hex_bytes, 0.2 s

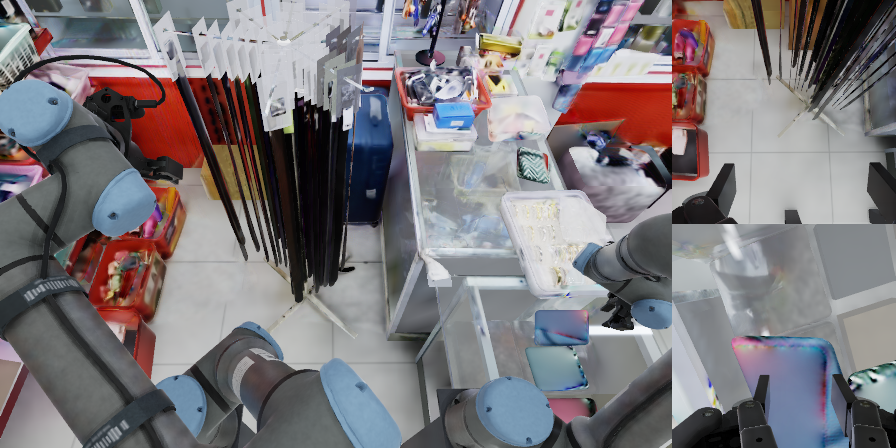R 797 1075 434, 0 100 0, -29 0 -96, 44. L -335 582 501, 1 89 45, 100 -2 1, 87. Camera 1196, 2 82 57, 100 -2 0

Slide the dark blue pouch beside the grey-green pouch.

8197FA82E80080080080080080080080080080001A
